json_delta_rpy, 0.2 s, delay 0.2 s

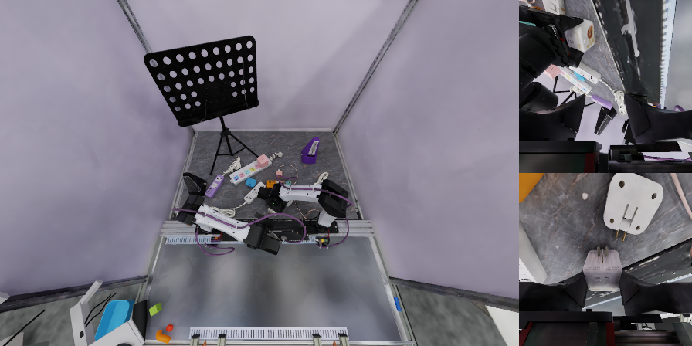R 104 -48 33, 15 -13 -98, -55 -83 3, 57. L 4 57 142, 45 -16 -88, -78 41 -48, 77. Camera -151 35 941, 48 0 -88, 0 -100 -1

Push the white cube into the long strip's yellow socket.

{"right": {"position": {"x": -3.1, "y": 7.4, "z": 19.8}, "rotation": {"roll": 2.6, "pitch": 2.0, "yaw": 2.9}, "grip": 0.50}, "left": {"position": {"x": 7.3, "y": -5.8, "z": 13.6}, "rotation": {"roll": -1.9, "pitch": -3.1, "yaw": -0.8}}}
